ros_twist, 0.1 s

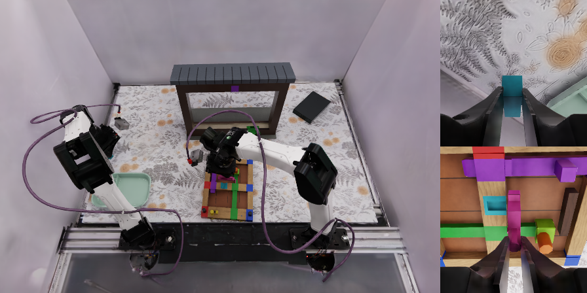R 220 22 85, 2 25 -97, 100 -8 0, 12. L 329 496 64, 17 -19 -97, -70 -72 1, 20. Camera -179 23 949, 51 2 -86, 0 -100 -2

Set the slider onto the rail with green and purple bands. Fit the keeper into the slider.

right_twist: {linear: {x: -0.006, y: 0.000, z: -0.040}, angular: {x: 0.03, y: 0.01, z: 0.00}}
right_gripper: {position: 0.000}
left_twist: {linear: {x: 0.000, y: 0.000, z: 0.000}, angular: {x: 0.00, y: 0.00, z: 0.00}}
left_gripper: {position: 0.000}
